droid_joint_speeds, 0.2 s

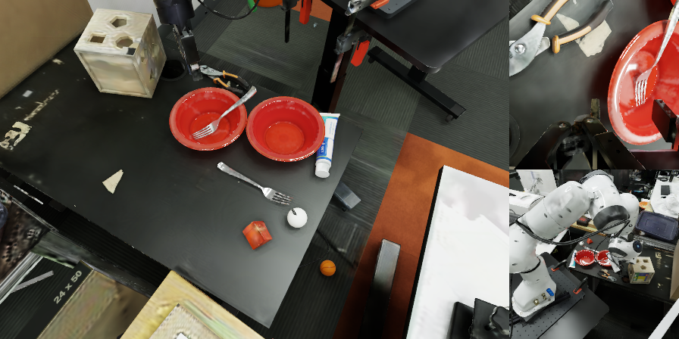R joints -47 52 26 -120 30 161 -40, 511 -94 91, 15 48 -87, 29 82 50, 54. Camera 766 409 653, -30 -35 -89, -76 66 0

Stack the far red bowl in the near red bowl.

[0.05, 0.13, -0.01, 0.08, -0.01, 0.06, 0.00, 0.38]
